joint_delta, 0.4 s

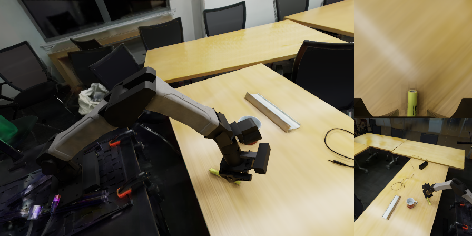R joints -19 155 109 -26 14 32, 482 -186 38, 21 -33 -92, -81 -59 2, 46. Camera 264 -419 623, 20 72 -67, 90 -41 -17

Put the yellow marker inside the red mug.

R500528516495497511501
